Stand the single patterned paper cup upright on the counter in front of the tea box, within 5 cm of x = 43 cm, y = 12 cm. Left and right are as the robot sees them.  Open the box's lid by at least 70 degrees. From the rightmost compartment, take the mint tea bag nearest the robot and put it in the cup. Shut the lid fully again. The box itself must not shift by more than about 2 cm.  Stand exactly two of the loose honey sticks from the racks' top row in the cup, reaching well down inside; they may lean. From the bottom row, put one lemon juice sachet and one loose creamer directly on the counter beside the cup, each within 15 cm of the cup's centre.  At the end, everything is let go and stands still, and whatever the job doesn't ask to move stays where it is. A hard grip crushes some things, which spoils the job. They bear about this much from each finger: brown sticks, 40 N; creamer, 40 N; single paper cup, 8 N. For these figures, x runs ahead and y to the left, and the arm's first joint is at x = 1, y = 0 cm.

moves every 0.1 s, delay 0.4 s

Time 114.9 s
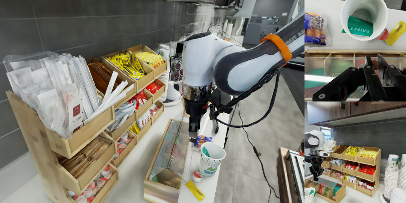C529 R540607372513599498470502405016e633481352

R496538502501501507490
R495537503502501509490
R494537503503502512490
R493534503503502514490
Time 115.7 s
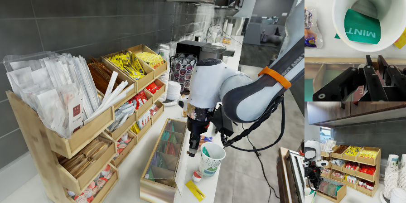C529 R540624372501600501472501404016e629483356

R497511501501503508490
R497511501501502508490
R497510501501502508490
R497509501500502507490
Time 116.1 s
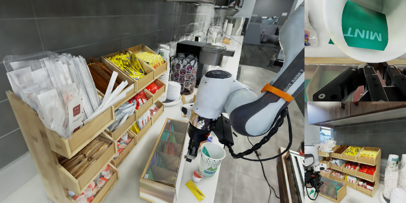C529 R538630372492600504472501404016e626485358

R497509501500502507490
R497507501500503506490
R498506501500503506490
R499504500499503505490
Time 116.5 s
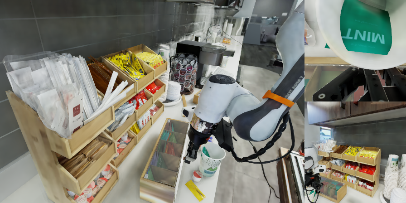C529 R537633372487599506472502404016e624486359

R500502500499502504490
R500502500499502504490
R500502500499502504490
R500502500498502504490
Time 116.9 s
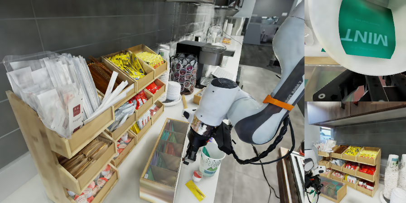C529 R536634373484598507472502404016e622487360

R500502500498502503490
R500502500498502503490
R500502500498502503490
R500502500498502503490
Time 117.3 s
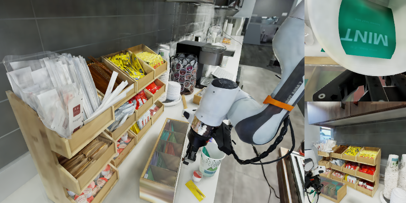C529 R536635373484598507472502404016e622487360

R500502500498502503514
R501501500498502503513
R501500500498502503513
R501499500498502503506
R503483499499502502500
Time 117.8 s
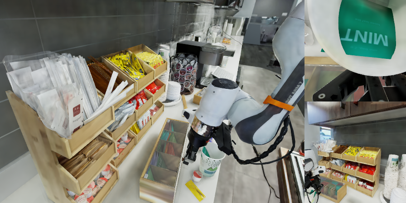C529 R536635373483598507472502404016e622487360

R504468497
R505454497
R510444499
R511435501503500503500
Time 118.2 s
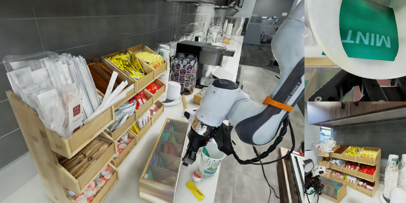C529 R536635373482598506470501404029e622487360

R510430502504502505500
R506423504506504508500
R502418505507506511500
R495419504508506512500
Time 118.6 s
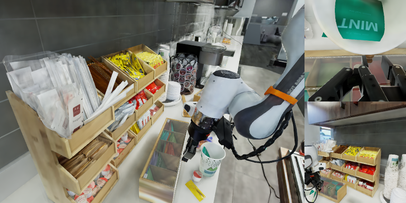C529 R534626372481598504469498405029e628484356

R490421503508506513500
R481427503507505512500
R473431504506505511500
R465434506505505511500
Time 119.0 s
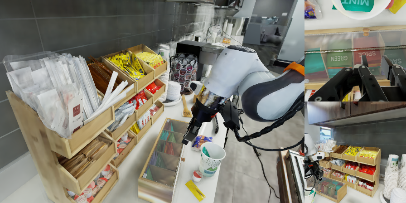C529 R531605374472595509464498407029e642479345

R459436509505505510500
R456438511506504510500
R454439511506504510500
R451441511506504510500
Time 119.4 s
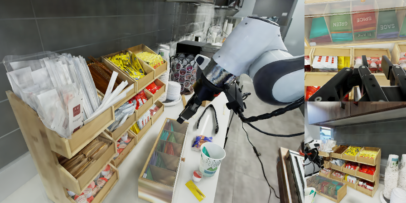C529 R523583375458589517461499408029e651478337

R449443511505504510500
R450455512504502509500
R451465513504501508500
R454473514503500508500
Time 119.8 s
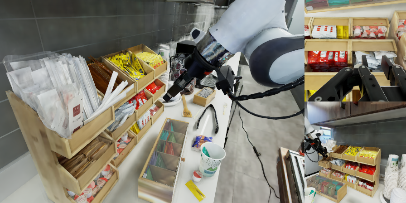C529 R510564378448582524458500409029e651478335

R452481515503499509500
R449486516503498509500
R449491516502497509500
R459494512500498508500
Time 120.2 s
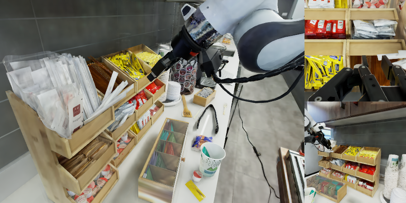C529 R497550381441575530456501410029e645479338

R463495511500498507500
R467494509500498507500
R470493507501497507500
R473493506500498506500
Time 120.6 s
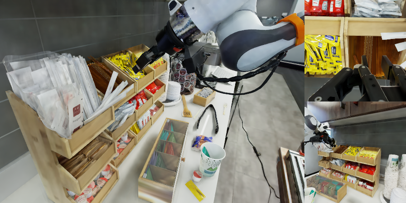C529 R485547386436569533457503410029e638480347

R480494504500498505500
R482494502500498504500
R484494500500498504500
R485494500501499504500
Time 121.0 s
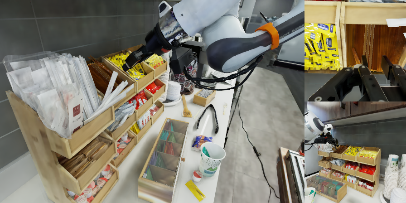C529 R476547389431565533458501409029e632482356

R486494501501499503500
R489494500500499503500
R489494500500499503500
R489493501501499503500
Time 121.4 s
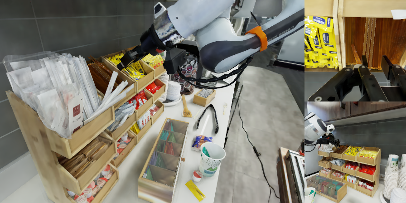C529 R472547391429563532459501409029e629484360

R491494500501499503500
R493494499
R494494498
R496493498
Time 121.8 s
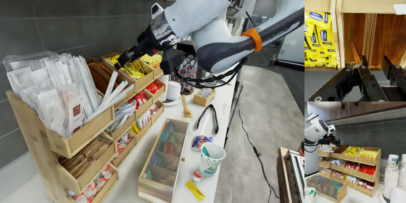C529 R470547392428562532460501408029e627485362

R496493498
R497493498
R497495498
R498497499
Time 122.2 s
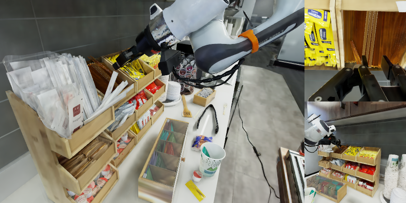C529 R469547392428561532460501408029e626486363

hold
hold
hold
hold
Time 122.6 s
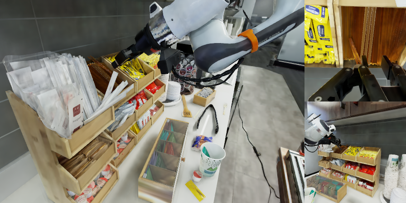C529 R468545392427560532460500408029e626486363

R491507504498500497492
R483513507496500494492
R483514508496500494494
R480517507496499493500
R481517506497499493500
R482515505497499493500
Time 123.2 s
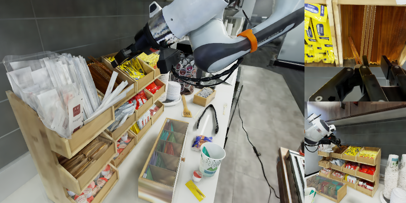C529 R468545392427560532460500408027e626486363

R487510502498499494500
R490509501498499495500
R493509500499499496500
R495509500499499496500
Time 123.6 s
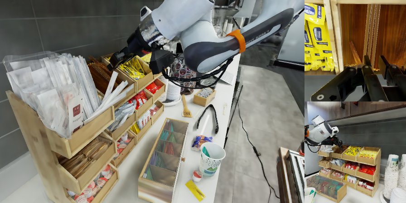C529 R462550395430564530460498409021e620490368

R497507500500499497500
R498507501500499497500
R498508502501499497500
R498507502501499497500
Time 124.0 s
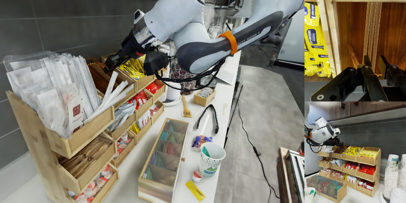C529 R459553396431566529460498408021e617493371

R498506502
R499505502
R499503503
R500501503
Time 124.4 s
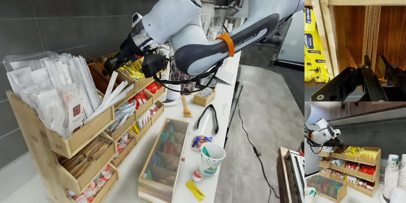C529 R458555396431567528460497408021e616494372

R500500502
R501500502
hold
R501500502
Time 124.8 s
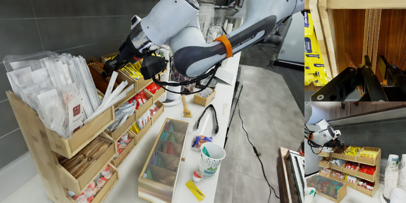C529 R457557396432568527460496408021e615495372

hold
hold
hold
hold
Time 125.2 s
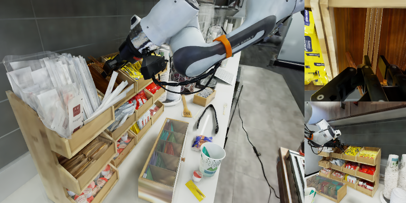C529 R457557396432568527461497408021e615495372

hold
hold
R499501500499501500500
R497502500
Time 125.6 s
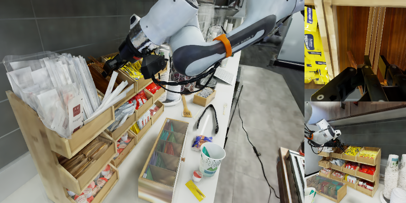C529 R457557397432568528461499408021e615495372

R496503500
R495503501
R496502501
R497502502
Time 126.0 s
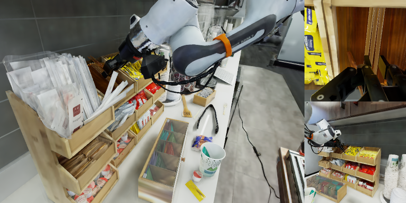C529 R457557396433568528461499408021e614495372

R498501502
R499501501
hold
hold
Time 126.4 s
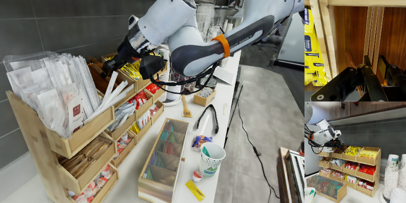C529 R457557396433569528461499408021e614496372

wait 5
R500500501500501501479
R500500501500501501479
R500500500500501500481
R500500499500500500489
R500500499501500500489
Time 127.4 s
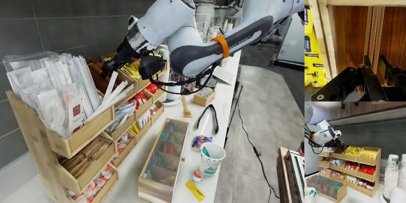C529 R456558396433569528460499408019e613496372

R500500499501500500489
hold
hold
hold
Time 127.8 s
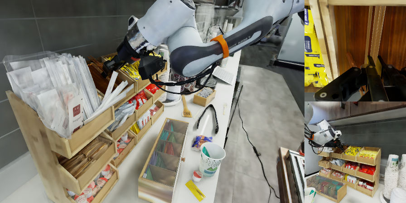C529 R456558397433569528460498409010e613496372

hold
R500495500502498500490
R500489500505496500490
R500482500511492501490
R501476501516488502490
R504471501519486503490
R507469501521486504490
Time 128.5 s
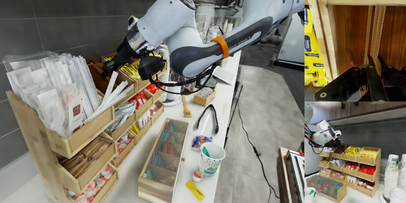C529 R456557397433568529460499408010e613496372

R519472496517490503490
R528478491513494501490
R534483488509497500490
R530488490505499500490
